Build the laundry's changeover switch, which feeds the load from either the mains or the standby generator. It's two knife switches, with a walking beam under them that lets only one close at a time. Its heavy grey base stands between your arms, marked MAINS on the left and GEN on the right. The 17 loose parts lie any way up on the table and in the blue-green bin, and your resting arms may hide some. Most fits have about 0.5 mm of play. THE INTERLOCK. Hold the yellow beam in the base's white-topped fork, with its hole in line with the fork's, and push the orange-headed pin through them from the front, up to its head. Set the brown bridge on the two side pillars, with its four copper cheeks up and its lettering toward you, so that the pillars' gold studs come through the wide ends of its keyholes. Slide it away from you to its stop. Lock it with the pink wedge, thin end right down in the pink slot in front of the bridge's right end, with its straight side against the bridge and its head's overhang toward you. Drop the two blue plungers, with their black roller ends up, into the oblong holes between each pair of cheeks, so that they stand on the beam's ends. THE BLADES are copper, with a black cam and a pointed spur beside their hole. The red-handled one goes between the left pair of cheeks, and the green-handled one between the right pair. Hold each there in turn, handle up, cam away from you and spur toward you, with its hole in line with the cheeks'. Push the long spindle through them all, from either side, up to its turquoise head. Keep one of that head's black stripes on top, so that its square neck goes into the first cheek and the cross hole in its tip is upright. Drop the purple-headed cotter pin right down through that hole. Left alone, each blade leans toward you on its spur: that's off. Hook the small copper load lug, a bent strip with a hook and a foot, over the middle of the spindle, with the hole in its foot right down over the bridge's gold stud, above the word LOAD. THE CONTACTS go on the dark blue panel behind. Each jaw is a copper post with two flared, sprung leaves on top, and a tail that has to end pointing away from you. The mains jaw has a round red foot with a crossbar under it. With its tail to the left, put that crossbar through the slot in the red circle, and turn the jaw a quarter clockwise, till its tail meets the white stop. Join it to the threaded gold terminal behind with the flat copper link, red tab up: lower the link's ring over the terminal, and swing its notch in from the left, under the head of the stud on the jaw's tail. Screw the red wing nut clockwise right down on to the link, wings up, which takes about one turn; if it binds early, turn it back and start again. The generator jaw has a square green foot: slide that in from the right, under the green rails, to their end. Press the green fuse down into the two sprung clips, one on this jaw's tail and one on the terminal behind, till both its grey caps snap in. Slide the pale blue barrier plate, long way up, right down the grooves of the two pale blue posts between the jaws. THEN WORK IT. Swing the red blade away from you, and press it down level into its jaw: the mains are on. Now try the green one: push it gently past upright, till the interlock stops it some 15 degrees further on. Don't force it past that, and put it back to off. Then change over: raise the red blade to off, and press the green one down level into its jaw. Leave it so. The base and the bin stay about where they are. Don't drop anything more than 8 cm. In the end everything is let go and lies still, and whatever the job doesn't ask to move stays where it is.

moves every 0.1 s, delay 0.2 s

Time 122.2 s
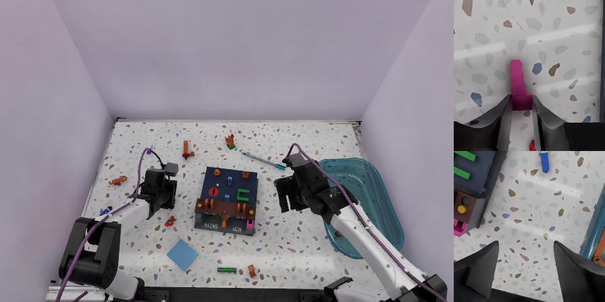C556 R551706346484582555596500529066 L448741364515579559598498478023

L543453489499529503490
L541453483499530504490
L540451479499530503490
L539449474500531503490
L538448470500531503490
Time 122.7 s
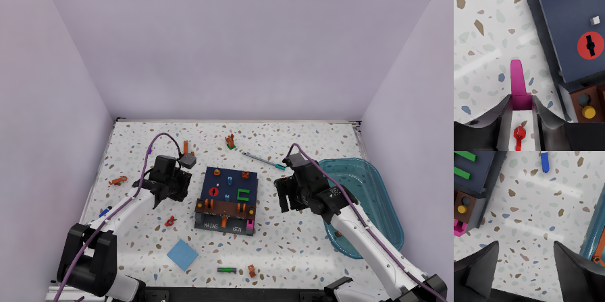C556 R551706346484582555596500529066 L464726363532580550586498449023

L535448465501531502490
L533448462501531502490
L530448457501531501490
L528447454501531501490
L524447450501531500490
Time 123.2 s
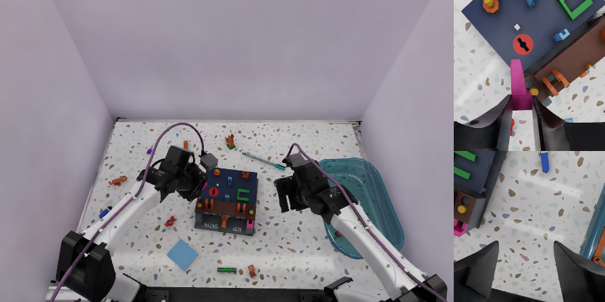C556 R551706346484582555596500529066 L479710353547581535563498423023

L521447447502531500490
L520450449503530499490
L520453451505530497490
L524478462507528496490
L526500472508526495490
